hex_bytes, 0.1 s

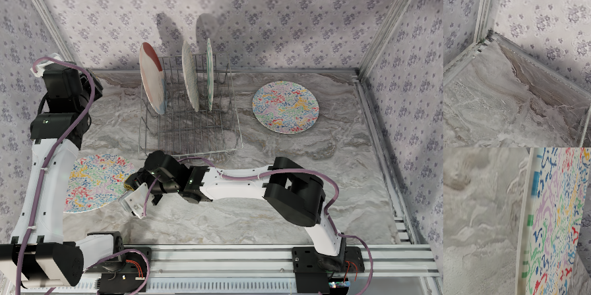R -258 793 344, -87 47 12, -37 -80 47, 3. L -365 586 533, -34 43 84, 83 -28 48, 52. Camera 931, 0 86 51, 100 0 0

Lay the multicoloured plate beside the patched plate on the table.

7DB7C880382F7D878FFFF8008008008008008006FF
